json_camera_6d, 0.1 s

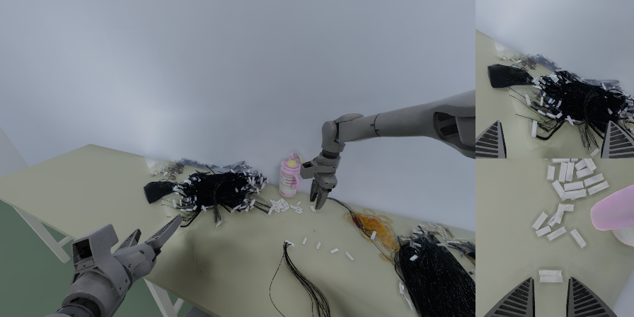R 340 194 766, 0 87 50, -8 -50 86, 39. L -225 191 494, 2 -16 99, 94 -34 -8, 119. Base. Camera 589, 0 -86 -50
{"right": {"position": [0.340, 0.194, 0.766], "rotation": [-0.997, 0.042, -0.070, -0.081, -0.499, 0.863], "gripper": 0.039}, "left": {"position": [-0.225, 0.191, 0.494], "rotation": [-0.350, -0.926, -0.139, 0.937, -0.342, -0.076], "gripper": 0.119}, "base": [0.000, 0.000, 0.000]}

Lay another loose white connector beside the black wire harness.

{"right": {"position": [0.341, 0.196, 0.767], "rotation": [-0.997, 0.040, -0.072, -0.083, -0.499, 0.862], "gripper": 0.040}, "left": {"position": [-0.225, 0.191, 0.494], "rotation": [-0.350, -0.926, -0.139, 0.937, -0.342, -0.076], "gripper": 0.119}, "base": [0.000, 0.000, 0.000]}
